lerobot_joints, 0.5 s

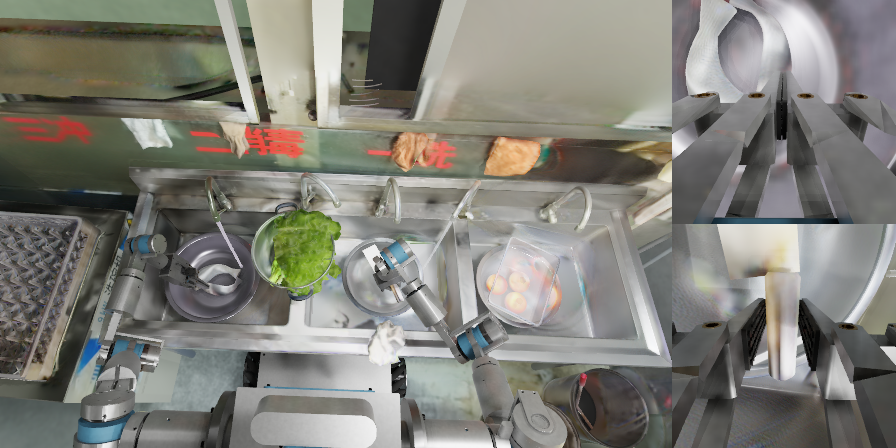R joints 142 -86 -136 -63 21 104 12, 459 -241 -95, 11 -26 -96, 36 -89 28, 26. L joints -110 -68 103 -66 -45 86 88, 447 459 -143, -6 -33 -94, -100 -1 7, 0. Camera 70 -18 1277, 42 0 -91, 3 -100 2
{"right_j1.pos": 141.6, "right_j2.pos": -85.7, "right_j3.pos": -135.8, "right_j4.pos": -63.1, "right_j5.pos": 20.9, "right_j6.pos": 104.1, "right_j7.pos": 12.4, "right_grip.pos": 28, "left_j1.pos": -110.1, "left_j2.pos": -67.7, "left_j3.pos": 103.0, "left_j4.pos": -65.8, "left_j5.pos": -44.8, "left_j6.pos": 86.4, "left_j7.pos": 88.2, "left_grip.pos": 0}

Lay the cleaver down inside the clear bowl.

{"right_j1.pos": 140.1, "right_j2.pos": -85.9, "right_j3.pos": -136.8, "right_j4.pos": -59.5, "right_j5.pos": 20.4, "right_j6.pos": 99.3, "right_j7.pos": 12.6, "right_grip.pos": 0, "left_j1.pos": -110.1, "left_j2.pos": -67.7, "left_j3.pos": 103.0, "left_j4.pos": -65.8, "left_j5.pos": -44.8, "left_j6.pos": 86.4, "left_j7.pos": 88.2, "left_grip.pos": 0}
